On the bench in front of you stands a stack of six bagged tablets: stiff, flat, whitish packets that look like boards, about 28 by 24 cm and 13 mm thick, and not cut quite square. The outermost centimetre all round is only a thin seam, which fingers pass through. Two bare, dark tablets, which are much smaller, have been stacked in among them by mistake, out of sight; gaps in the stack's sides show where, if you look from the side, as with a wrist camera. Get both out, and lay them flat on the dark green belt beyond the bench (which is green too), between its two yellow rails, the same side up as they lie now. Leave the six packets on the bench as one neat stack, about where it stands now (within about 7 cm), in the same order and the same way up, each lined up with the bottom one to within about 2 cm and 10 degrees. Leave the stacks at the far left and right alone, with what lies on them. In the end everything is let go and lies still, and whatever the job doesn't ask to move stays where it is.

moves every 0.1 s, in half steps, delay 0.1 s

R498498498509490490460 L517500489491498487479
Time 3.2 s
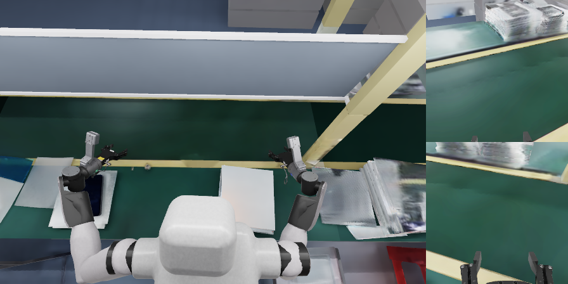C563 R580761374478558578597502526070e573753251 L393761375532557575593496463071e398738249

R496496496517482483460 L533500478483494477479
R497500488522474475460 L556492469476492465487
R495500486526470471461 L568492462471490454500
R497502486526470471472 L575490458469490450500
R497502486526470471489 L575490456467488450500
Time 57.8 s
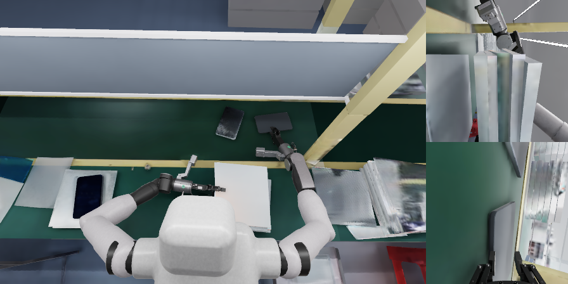C563 R583787415481540590492408539028e601731281 L519767323599501484501400500060e399731284

R504446470498500498522 L536534494502502506490
R503426480498500498522 L520536493502502506490
R499426490500498498515 L510534495500502506490
R500442492 L508534494
R500474494 L508520492501502510514
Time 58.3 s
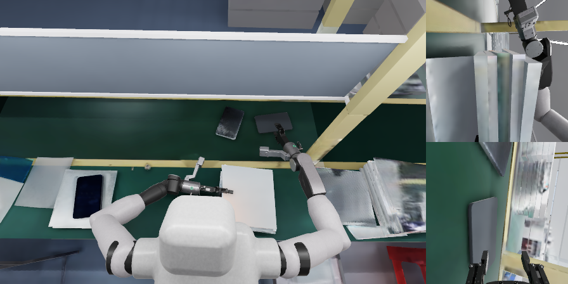C563 R585772410481541589492409540049e609726274 L525775323599506484506400499060e404734286

R500494496 L511508491503502518508
R498508496 L509506490506502526509
R498508496 L508510492506502530500
R500506496 L478512497505502520500e482490493
R500506498 L448512503504502508500e473486484
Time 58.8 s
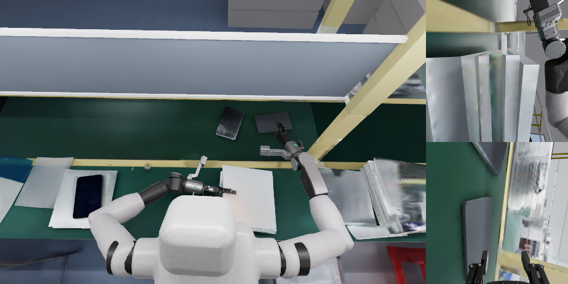C563 R585769410481540589491409539050e610725273 L527775323596521484521402497071e402733287

R500504498 L425528510501500510500
R498504498 L421536511503500514500
L423530511503500512500
L425530508501502510500
L423514507498502502500
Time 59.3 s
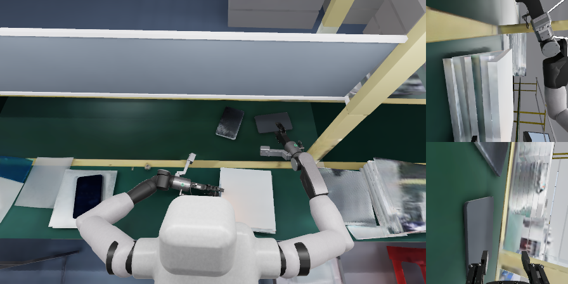C563 R585770410481541589491409540050e610725273 L512775325596523484523403495071e395728283

L421498511498500494500
L433498510498498492500
L448502505496498494500
L468516496
L482530495498500508500
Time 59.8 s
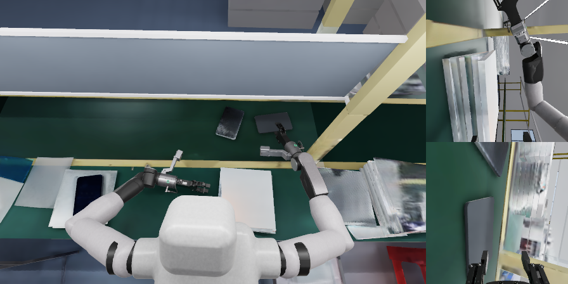C563 R585770410481541589491409540050e610725273 L499767328598510484510401497071e390723281

L490532493500502508500
L492530494500502508500
L494530494499502510500
L494530494499502510500
L494518496
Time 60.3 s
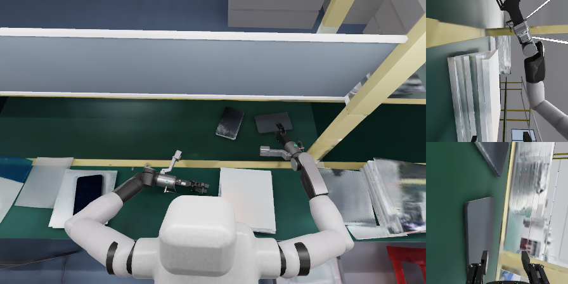C563 R585770410481541589491409540050e610725273 L498769328598512484512401497071e390723281

L496512498
L498508500
L498506500
hold
hold
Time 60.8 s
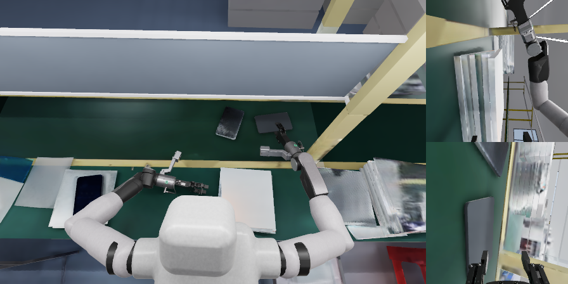C563 R585770410481541589491409540050e610725273 L497771327598514484514401497071e390723281

hold
hold
hold
hold
hold
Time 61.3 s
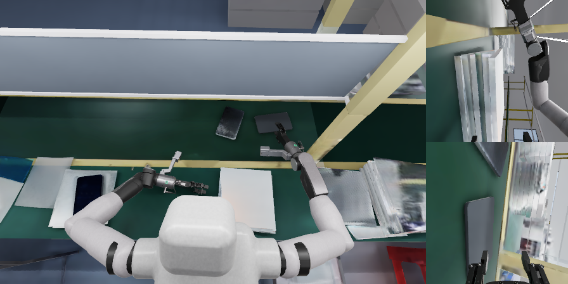C563 R585770410481541589491409540050e610725273 L497771327598514484514401497071e390723281

hold
hold
hold
hold
hold
